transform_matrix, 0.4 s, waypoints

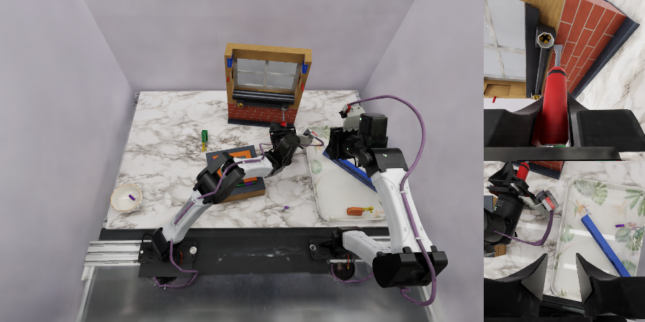R 286 -278 235, 73 15 -66, 20 -98 -1, 42. L 475 -105 113, 99 -10 -14, -16 -29 -94, 19. Camera -167 47 949, 50 -1 -87, -2 -100 0
right matrix: 0.651 0.196 0.733 0.286 0.126 -0.981 0.150 -0.278 0.748 -0.005 -0.664 0.235; gripper: 0.042
left matrix: -0.059 -0.161 0.985 0.475 -0.951 -0.290 -0.104 -0.105 0.302 -0.944 -0.136 0.113; gripper: 0.019

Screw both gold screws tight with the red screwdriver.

right matrix: 0.651 0.196 0.733 0.286 0.126 -0.981 0.151 -0.278 0.748 -0.006 -0.663 0.236
left matrix: -0.022 -0.143 0.989 0.479 -0.707 -0.698 -0.116 -0.117 0.707 -0.702 -0.086 0.116; gripper: 0.000
